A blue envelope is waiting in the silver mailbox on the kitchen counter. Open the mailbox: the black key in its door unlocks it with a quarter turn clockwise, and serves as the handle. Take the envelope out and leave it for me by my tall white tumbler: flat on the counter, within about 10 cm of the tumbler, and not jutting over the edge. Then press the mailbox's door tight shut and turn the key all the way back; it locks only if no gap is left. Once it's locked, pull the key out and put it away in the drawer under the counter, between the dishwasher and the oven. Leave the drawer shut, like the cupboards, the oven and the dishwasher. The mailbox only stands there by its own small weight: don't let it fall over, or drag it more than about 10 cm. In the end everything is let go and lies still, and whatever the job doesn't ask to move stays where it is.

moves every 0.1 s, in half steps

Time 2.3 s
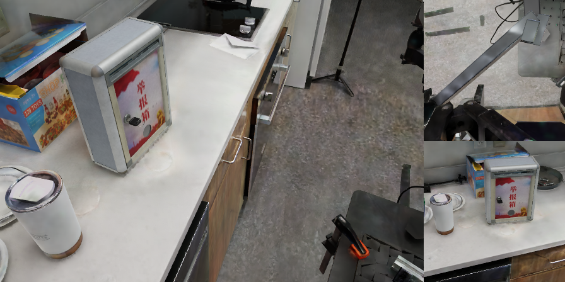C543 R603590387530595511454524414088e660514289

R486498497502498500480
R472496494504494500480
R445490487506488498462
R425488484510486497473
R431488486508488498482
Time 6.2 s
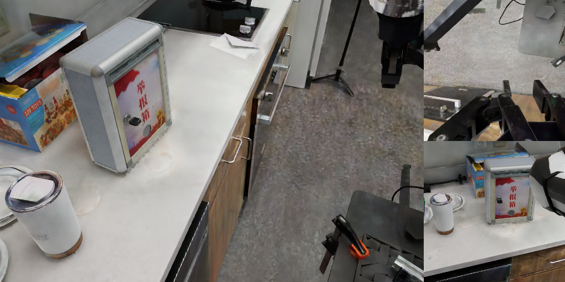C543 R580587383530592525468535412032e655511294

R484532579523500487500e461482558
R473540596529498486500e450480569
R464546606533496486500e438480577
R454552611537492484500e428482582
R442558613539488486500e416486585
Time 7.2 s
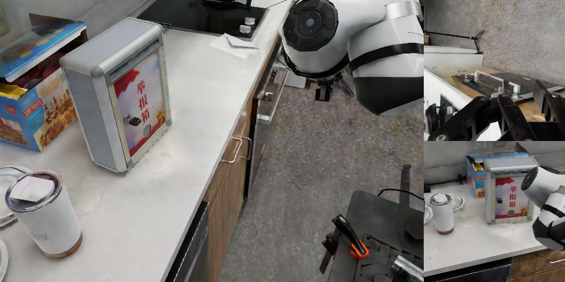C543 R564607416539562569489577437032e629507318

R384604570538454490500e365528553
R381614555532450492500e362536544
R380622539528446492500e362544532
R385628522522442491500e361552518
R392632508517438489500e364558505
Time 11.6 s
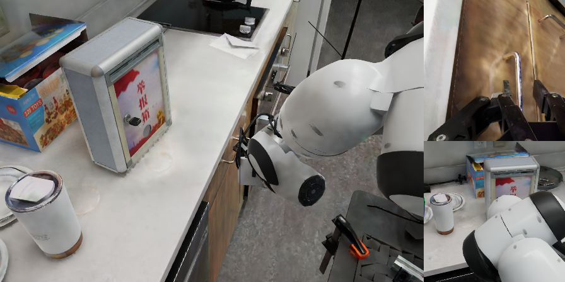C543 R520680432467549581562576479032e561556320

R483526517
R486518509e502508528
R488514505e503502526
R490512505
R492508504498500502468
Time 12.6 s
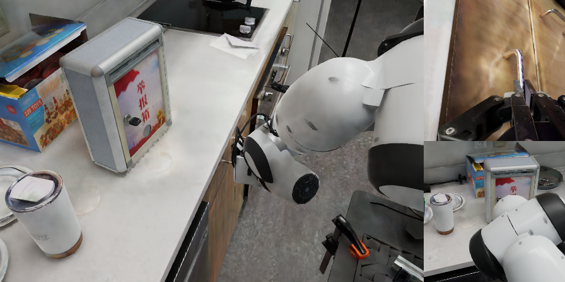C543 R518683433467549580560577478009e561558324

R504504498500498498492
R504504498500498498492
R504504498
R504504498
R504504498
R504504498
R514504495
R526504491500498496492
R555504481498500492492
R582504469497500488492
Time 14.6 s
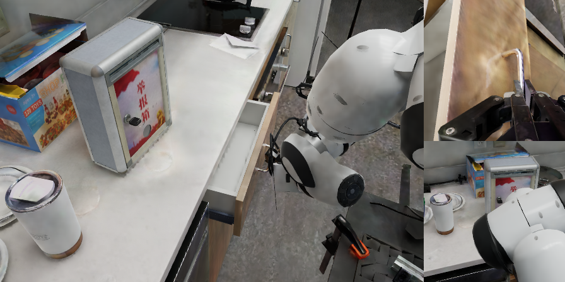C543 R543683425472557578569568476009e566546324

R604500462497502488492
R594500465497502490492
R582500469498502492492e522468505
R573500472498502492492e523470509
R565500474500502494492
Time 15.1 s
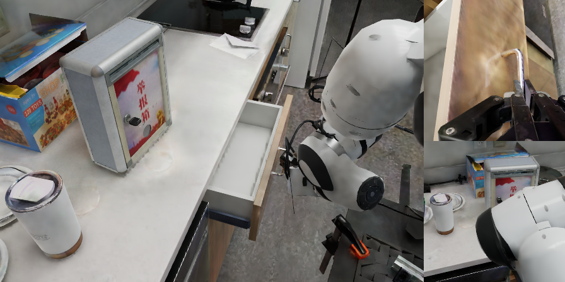C543 R552683422474558577571566475009e569543324

R559500477
R557500477
R557500479
R553500479e521476513
R549500481e521476515
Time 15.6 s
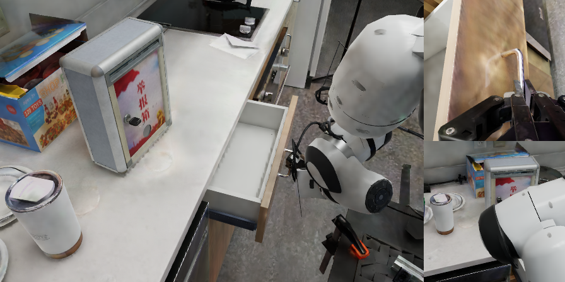C543 R556683420474558577571565475009e570541325

R545500482
R541500484
R539500484
R537500484
R537500484
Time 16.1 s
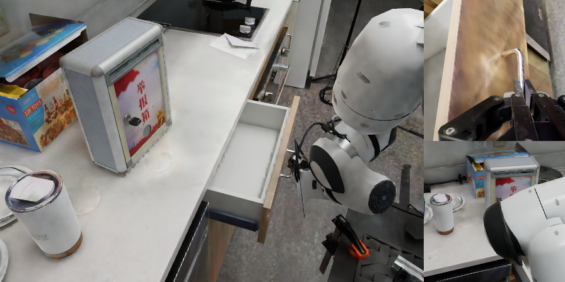C543 R558683420474558577572565475009e571540327

R535500486
R527500488
R516500491
R506500496
R496500498
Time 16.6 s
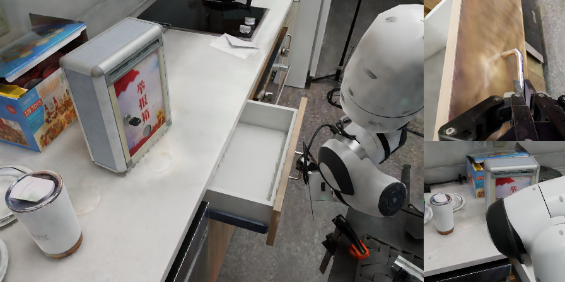C543 R563683418476559577572564474009e572539327

R490498501
R490498501
R490500501
R490498501
R490498501
R490500501
R490500501
R490500501
R490498501498498500524
R490500501498498500524
R490498501500498500524
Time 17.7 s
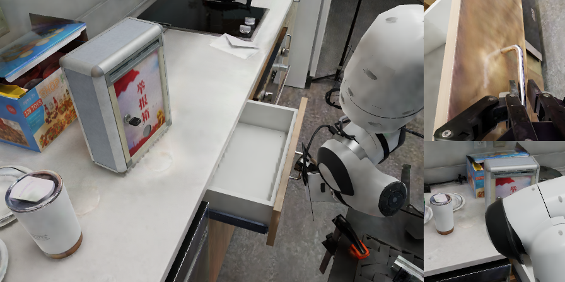C543 R562683417476560576573563474023e572539327

R494496508502502502514
R501494514502502502505
R499494516
R501494514
R499496512
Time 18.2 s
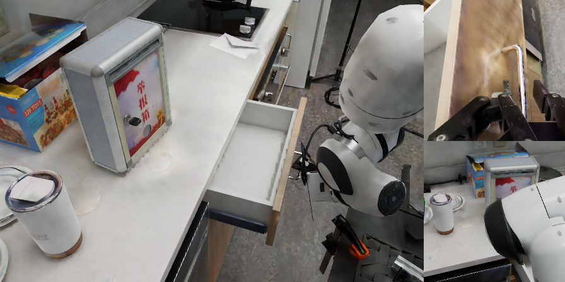C543 R562683417476560576574563474033e572538326

R498498508
R498500506
R498500506
R498500506
R500494496
R503488486
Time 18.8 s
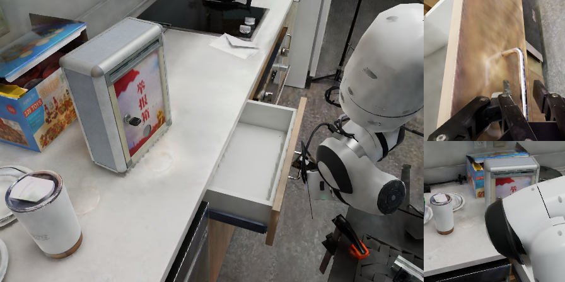C543 R562683418476559577573563474032e573538326

R508468464504502504506
R515446445506506504506
R520412421512512507511
R527386402517518509506e605386436
R534366394521524511511e637372440
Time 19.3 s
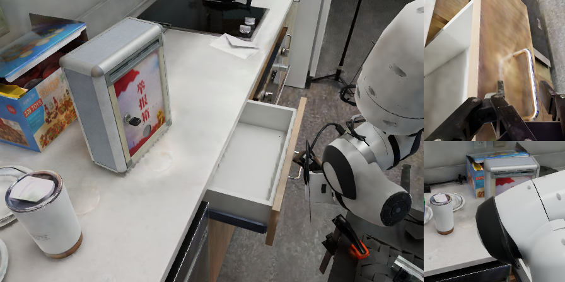C543 R561672412478552583567569474045e578531319

R544356391525530513506
R547394413514522507510
R551398413514524507505
R554392419519530509500
R534386420521532511500
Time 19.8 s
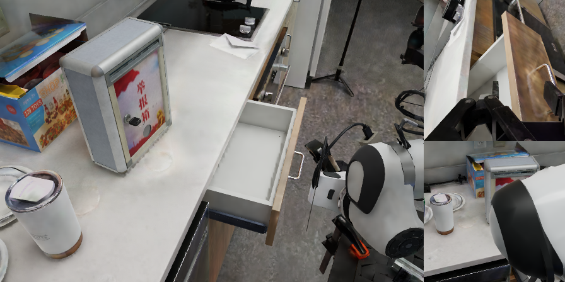C543 R563649401489534593554581477056e597516313

R511394413519528511500
R482420425512520507500
R463444440508514506500
R456462456506510502500
R440472469508508500500
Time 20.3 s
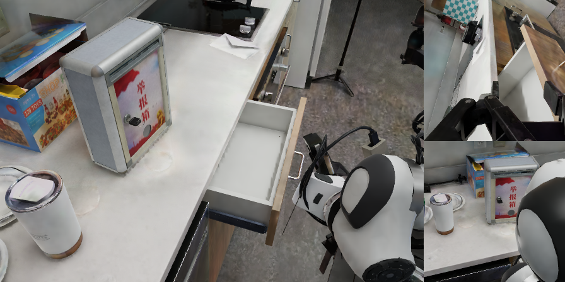C543 R555635391497525597542588479056e607512312

R431480476508506500500
R423486478510506497500
R441494481510504495500
R439498481510504495500
R433498480510504495500
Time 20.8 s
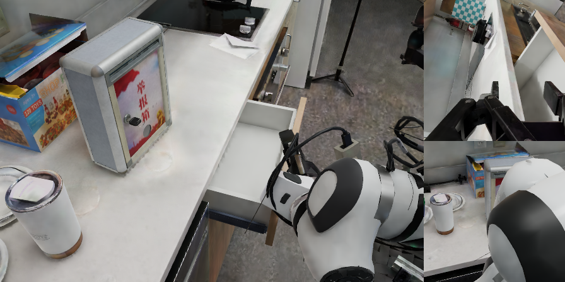C543 R541631389498521598537591482056e601514307

R423496478510504497500
R439498481510504495500
R435498479510504495500
R433498480510504495500
R423496478510504497500
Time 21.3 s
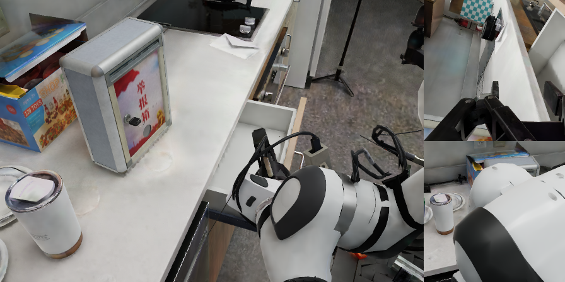C543 R526628387498516599532594486056e593519301

R439498479510504495500
R437498479510504495500
R433500480510504497500
R421498480510504499500
R439502481508504498500
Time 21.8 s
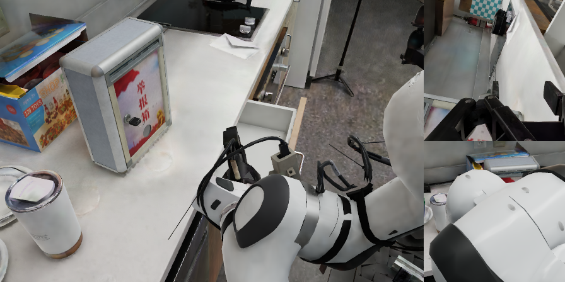C543 R513625386497511599528596490056e586524297

R435502483508502500500
R431500484506500504500
R421498484506498506500
R441502485504500504500
R437504487505496510500
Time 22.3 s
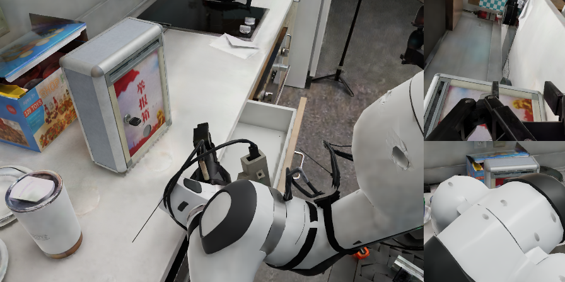C543 R497620384493506600521598495056e581530294

R431506488503492514500
R423504486503488518500
R433508488503488514500
R437512489501488512500
R443516489501488510500
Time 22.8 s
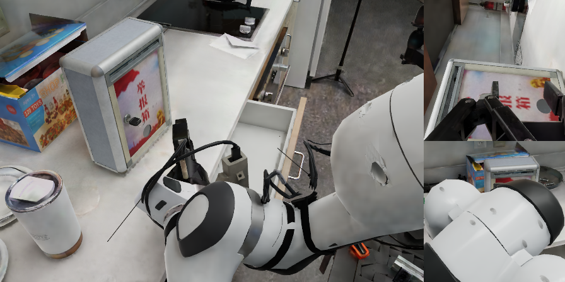C543 R486617383489502599510599499056e577533293

R447516491498486508500
R453518491498488508500
R461518490498490506500
R469520490498492504500
R471522490498492502500
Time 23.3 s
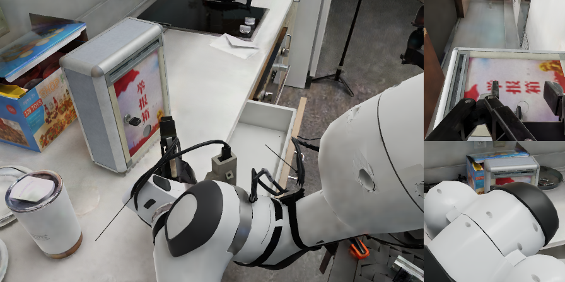C543 R479615383483500599502600500056e575536293

R473522489498492500500
R473522489498492500500
R473522491498492500500
R477522491498492500500
R483524491498494498500
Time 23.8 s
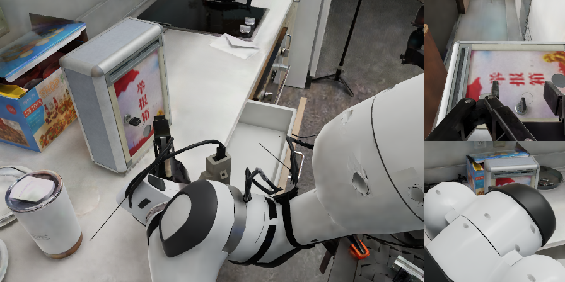C543 R475614383481499598499600501056e575537293

R487526491498494498500
R491526490498494496500
R491526490498496496500
R493526490498496496500
R496522492
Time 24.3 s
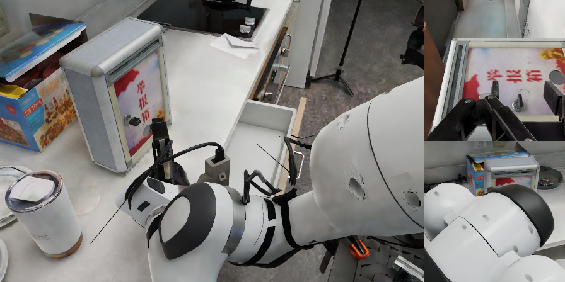C543 R474616382480500598500600500056e574537292

R496516494
R498508498
hold
hold
hold
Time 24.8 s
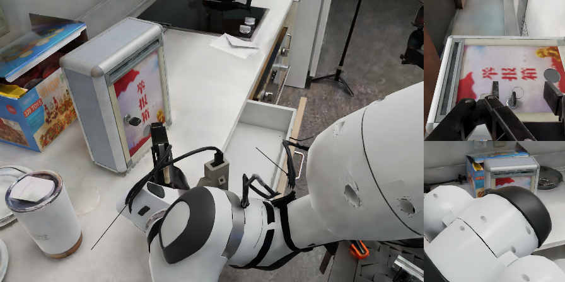C543 R474618382479500598500600500056e573538292

hold
hold
hold
R494500500500500500486
R488498505500500500486
R471500512500500500475
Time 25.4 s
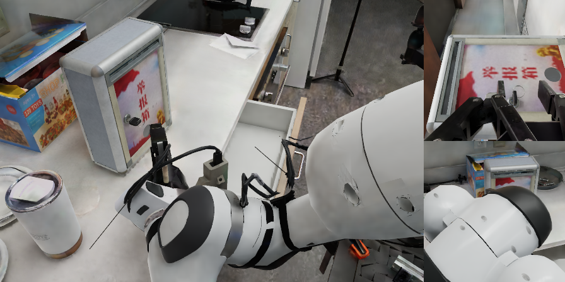C543 R473617382479500598500600500043e573539293

R457502520500498498484
R445504527500498498483
R444504531502498496491
R453504525504500494500
R461504522504500494500
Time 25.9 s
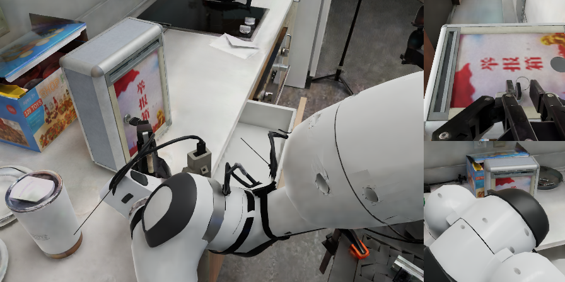C543 R465617387478501597498600499025e569542295

R467504520504500494500
R471504520502500494500
R479502513502500494500
R483502513502500494500
R487502513502502494500
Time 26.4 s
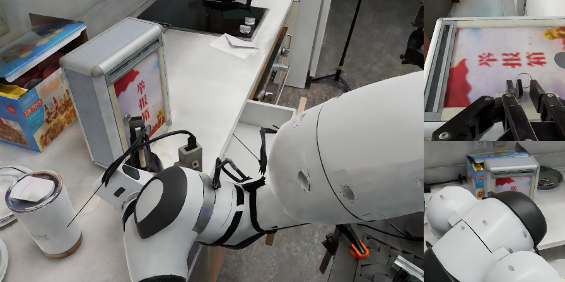C543 R462618390477501597498600499025e567545297

R487502515502502494500
R489502515502500494500
R489502513502500494500
R489502511502500494500
R490500507502500494500
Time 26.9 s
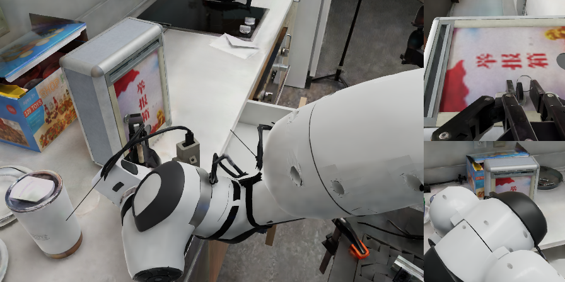C543 R461618393478501597498600499025e566546298

R490500503502500494500
R492498500502500494500
R494498498502500494500
R494500498502500494476
R494500498502500494476
